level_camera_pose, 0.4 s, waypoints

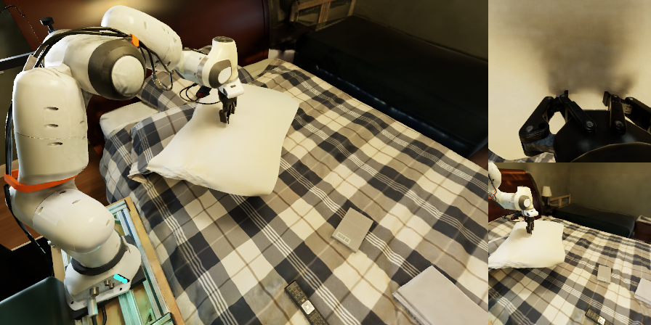R -64 682 847, -1 100 1, 31 -1 95, 63. Camera 997, 0 75 66, 100 0 0
R484671462499600501531499595063

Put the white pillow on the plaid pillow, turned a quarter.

R452673496501600499568500574024
